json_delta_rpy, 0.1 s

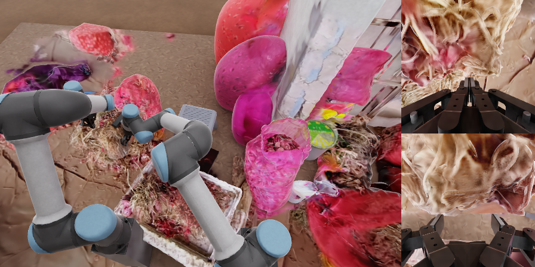R 525 386 506, 4 24 -97, 93 -36 -5, 70. L 576 609 541, -7 -1 -100, -97 25 7, 1. Camera -171 -45 1630, 57 2 -82, 8 -100 3

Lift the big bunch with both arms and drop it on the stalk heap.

{"right": {"position": {"x": 2.4, "y": 2.8, "z": -5.7}, "rotation": {"roll": -0.1, "pitch": -0.6, "yaw": 0.0}}, "left": {"position": {"x": 2.5, "y": 2.5, "z": -5.6}, "rotation": {"roll": -0.1, "pitch": -0.3, "yaw": 0.2}, "grip": 0.00}}
